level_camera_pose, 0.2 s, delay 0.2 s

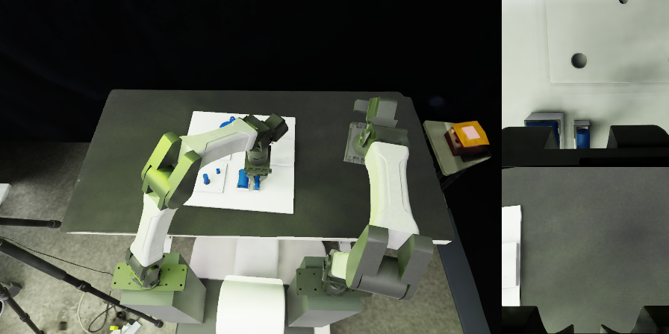R 278 710 453, 11 83 55, 98 0 -21, 29. L 11 840 464, 3 98 19, 100 -1 -9, 12. Camera 878, -1 85 52, 100 1 0
R569678363511583555598500479029 L503710366503598519600499491012

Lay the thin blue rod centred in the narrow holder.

L502711367502598518600500492000
